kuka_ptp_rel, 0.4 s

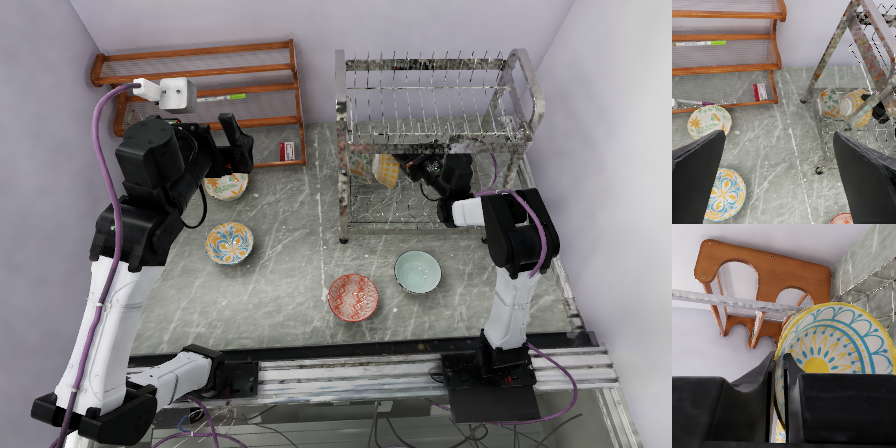R joints 8 117 57 56 -20 74, 518 -142 166, 88 47 -5, 7 -25 -97, 7. L joints -18 65 90 -37 -7 -11, 319 209 448, 96 -21 -19, -18 -97 17, 90. Camera -162 33 973, 50 -2 -86, -4 -100 -1

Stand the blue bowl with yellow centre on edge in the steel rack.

R: PTP_REL {A1 -0.38, A2 3.12, A3 1.45, A4 -1.16, A5 -0.89, A6 -7.10}
R: GRIP(0.0)
